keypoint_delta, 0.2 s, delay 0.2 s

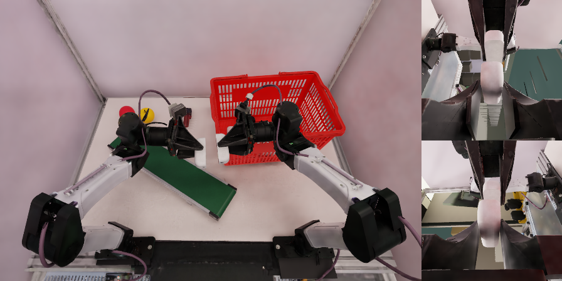R 20 535 348, -100 1 -7, 2 100 -2, 27. L -43 539 348, 100 -1 -2, -1 -100 -1, 28. Camera 872, -2 83 56, 100 2 0

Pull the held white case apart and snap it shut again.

R497497502500528503499473504 L504495506499526507499471507
